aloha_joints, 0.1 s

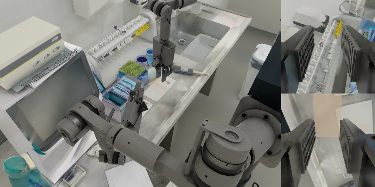R joints -6 80 27 -75 81 95 1, 407 -67 199, 0 -1 -100, 97 -25 1, 25. L joints 3 77 69 -92 67 98 -102, 442 56 206, 40 -91 13, -23 -24 -94, 28. Camera 15 649 961, 39 -55 -73, -82 -58 0
[0.050, 1.342, 1.200, -1.612, 1.175, 1.714, -1.788, 0.34, -0.109, 1.401, 0.467, -1.313, 1.418, 1.654, 0.012, 0.31]

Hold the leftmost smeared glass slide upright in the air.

[0.029, 1.341, 1.224, -1.614, 1.209, 1.710, -1.764, 0.35, -0.101, 1.409, 0.471, -1.300, 1.421, 1.660, -0.049, 0.25]
